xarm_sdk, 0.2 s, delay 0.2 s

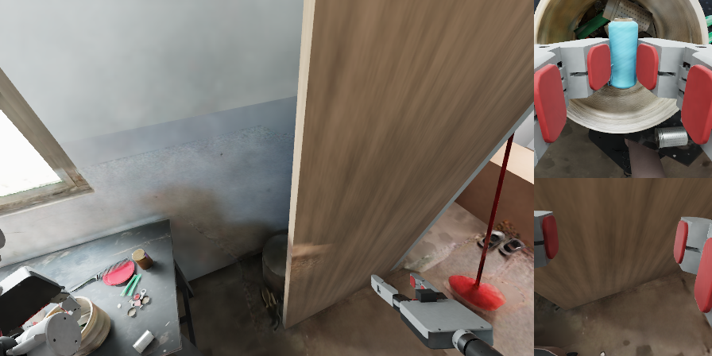R 382 -410 163, 74 0 -67, 1 -100 2, 106. L 278 600 124, 6 -1 -100, 77 -63 5, 23. Base. Camera 78 2 921, 72 0 -70, 0 -100 0
right.set_servo_cartesian([382.2, -409.8, 163.2, 178.4, -47.6, 1.7])
right.set_gripper_position(850)
left.set_servo_cartesian([277.9, 600.0, 124.5, 176.9, -1.5, 50.7])
left.set_gripper_position(183)
base.move(0.0, 0.0, 0.0)

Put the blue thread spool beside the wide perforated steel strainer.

right.set_servo_cartesian([382.4, -409.6, 163.2, 178.4, -47.6, 1.8])
left.set_servo_cartesian([273.4, 600.0, 171.2, 176.9, -1.9, 51.3])
left.set_gripper_position(180)
